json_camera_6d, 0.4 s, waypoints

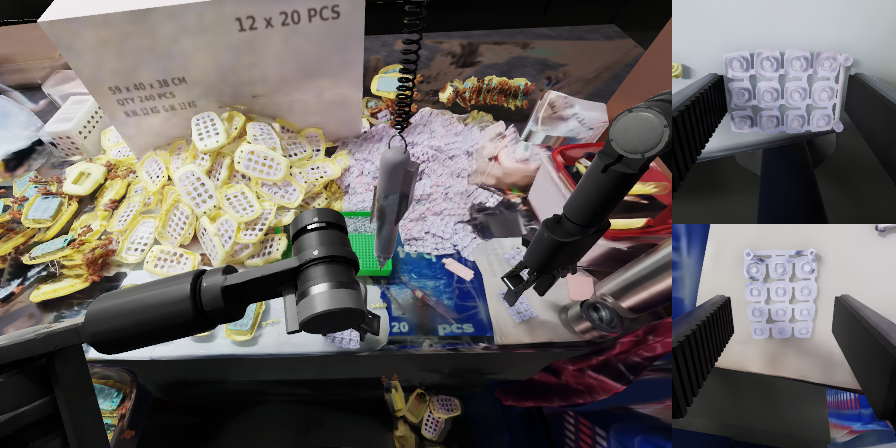R 346 129 568, 8 67 74, 96 -26 13, 54. L 14 202 576, 9 58 81, 98 8 -17, 63. Camera 597, -4 -57 -82
{"right": {"position": [0.346, 0.129, 0.568], "rotation": [-0.278, -0.694, 0.664, 0.957, -0.258, 0.131], "gripper": 0.054}, "left": {"position": [0.014, 0.202, 0.576], "rotation": [0.158, -0.812, 0.562, 0.983, 0.076, -0.166], "gripper": 0.063}}

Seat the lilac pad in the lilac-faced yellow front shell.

{"right": {"position": [0.346, 0.129, 0.569], "rotation": [-0.268, -0.699, 0.664, 0.960, -0.251, 0.123], "gripper": 0.056}, "left": {"position": [0.014, 0.201, 0.576], "rotation": [0.157, -0.812, 0.563, 0.983, 0.075, -0.167], "gripper": 0.054}}
